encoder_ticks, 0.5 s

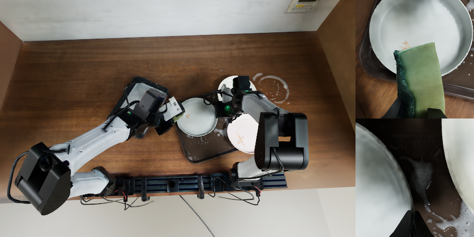R joints -3 92 45 -32 -20 -4, 292 -206 30, 20 33 -92, 10 -94 -32, 3. L joints -41 79 46 -22 12 18, 237 -6 111, 28 -52 -81, -88 -47 0, 18. Camera -44 -24 843, 36 -1 -93, -4 -100 -1
2009,3093,2558,1687,1822,2007,3,1581,2949,2574,1800,2188,2258,18

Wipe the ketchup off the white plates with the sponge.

2009,3093,2558,1687,1822,2007,0,1440,3180,2682,1925,1923,1880,11
